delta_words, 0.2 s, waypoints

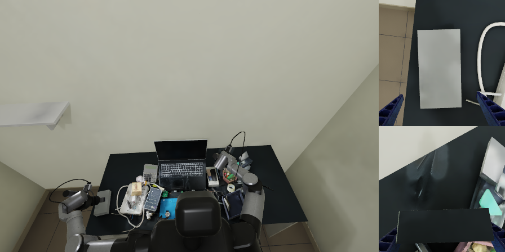R 285 1182 728, 30 76 58, 88 1 -47, 103. L -673 1187 395, -8 93 36, 98 0 20, 103. Camera 1313, -1 73 68, 100 2 0

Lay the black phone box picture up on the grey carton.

R right 0 tipaway 0 open 1 L right 1 up 2 away 1 tipaway 0 open 1
